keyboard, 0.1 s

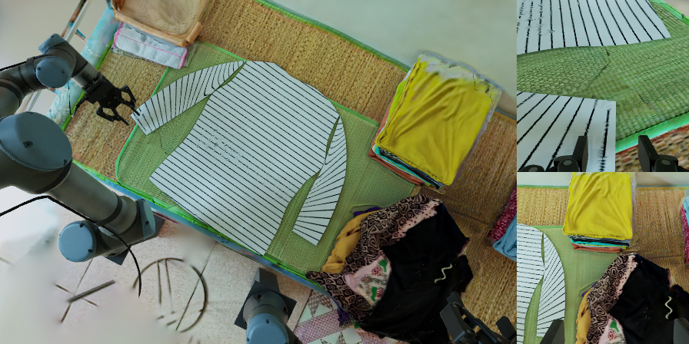R 379 584 -189, 23 87 43, 90 -1 -44, 88. L -447 1112 283, 50 67 -54, -73 0 -68, 46. Camera 1152, 0 100 8, 100 0 0

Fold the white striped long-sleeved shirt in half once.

L> f1 x5
